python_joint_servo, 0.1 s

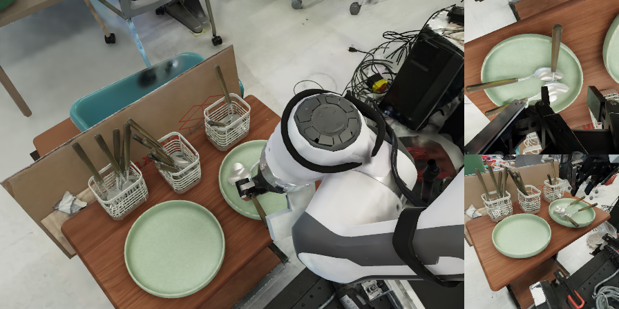R joints 13 -8 -18 -156 -26 164 37, 469 -23 167, 28 -9 -96, 32 95 1, 46. Camera 236 252 822, 42 -35 -84, -64 -77 0
arm.servo_j([0.233, -0.138, -0.318, -2.718, -0.448, 2.871, 0.651])
arm.gripper.move(0.046)

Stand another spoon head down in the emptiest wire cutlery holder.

arm.servo_j([0.238, -0.144, -0.307, -2.746, -0.440, 2.846, 0.664])
arm.gripper.move(0.045)
